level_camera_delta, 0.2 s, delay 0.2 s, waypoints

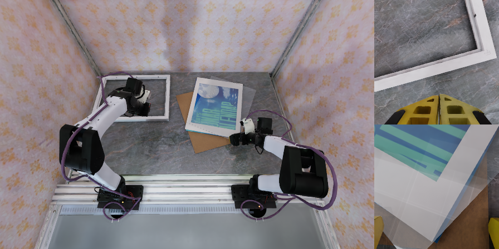R 286 833 398, -28 82 50, 94 13 32, 93. L -215 729 488, 10 92 38, 97 -1 -25, 0. Camera 852, 0 87 49, 100 0 0

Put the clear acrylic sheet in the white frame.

R497475488493503503500 L500499501500500501500
